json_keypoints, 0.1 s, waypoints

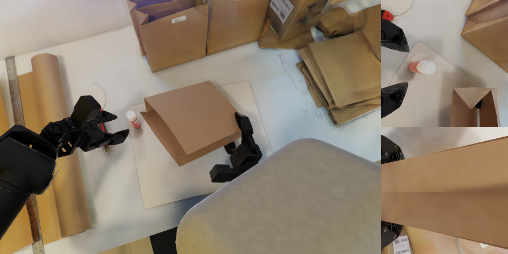R 356 -142 79, 93 -6 -37, 30 -47 83, 69. L 444 197 99, 26 -56 -79, -90 -43 1, 55. Camera 155 58 909, 26 -8 -96, -30 -95 0
{"right": {"points": [244.1, -135.0, 123.2, 342.4, -121.2, 42.6, 368.7, -163.1, 116.1]}, "left": {"points": [412.8, 263.6, 193.6, 409.8, 180.6, 99.2, 477.4, 212.6, 98.5]}}

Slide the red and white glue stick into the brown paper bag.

{"right": {"points": [243.9, -135.4, 122.8, 348.4, -131.3, 59.4, 362.4, -153.6, 98.6]}, "left": {"points": [420.9, 248.0, 181.7, 418.4, 165.2, 87.4, 485.0, 196.9, 86.6]}}
